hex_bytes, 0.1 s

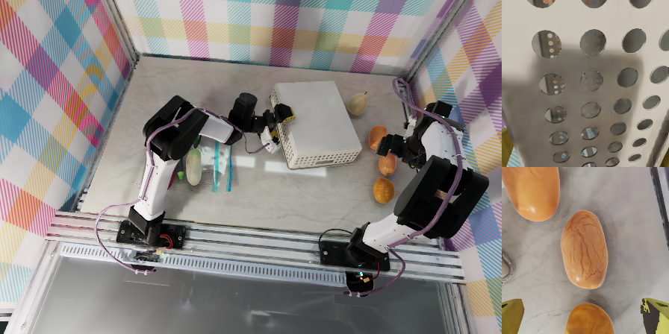R 475 759 437, 10 97 24, 92 0 -39, 85. L 136 790 579, 92 33 21, -32 94 -7, 99. Camera 860, 2 88 47, 100 -2 0

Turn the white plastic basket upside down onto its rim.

80B80786F8017FA7F92587FB8227CF7A97EB80C000
